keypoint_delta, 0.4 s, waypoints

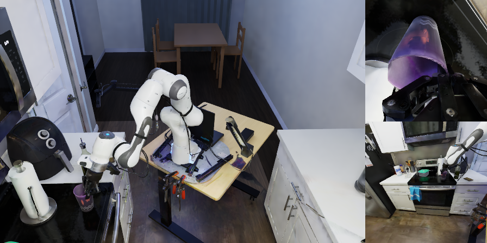R -463 1041 895, -36 90 -24, 70 9 -71, 6. Camera 1160, 0 56 83, 100 0 0

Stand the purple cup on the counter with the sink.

R508447504506502495498501504
